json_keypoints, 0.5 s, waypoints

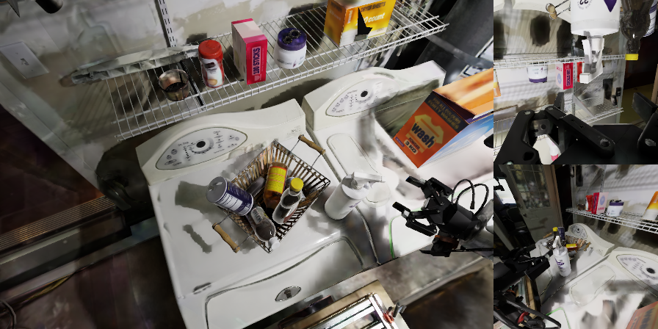R 294 -291 283, 88 47 -6, -48 88 0, 84. Camera 196 184 909, 45 -20 -87, -40 -91 0
{"arm": {"points": [188.4, -347.9, 290.3, 318.4, -336.4, 283.4, 269.1, -245.3, 283.6]}}

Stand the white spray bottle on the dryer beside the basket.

{"arm": {"points": [186.7, -348.7, 292.4, 316.7, -337.1, 285.9, 267.6, -246.2, 286.1]}}
